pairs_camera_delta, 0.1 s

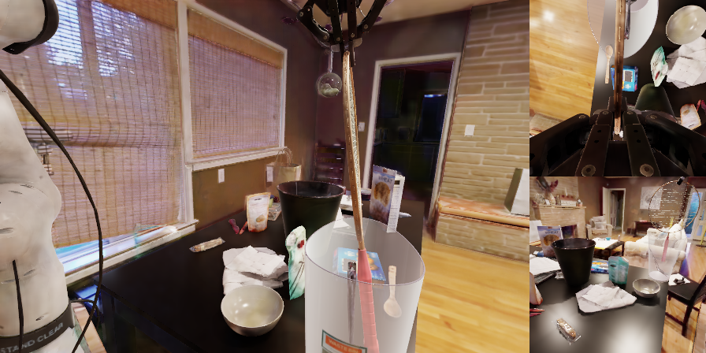R 129 -184 403, 28 80 53, -93 9 35, 8. Camera 531, 2 -98 -20

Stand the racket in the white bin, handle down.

position x=+25 y=+38 z=-4 rotation rx=+3.4 ry=+3.4 rz=+1.1 grip=-8
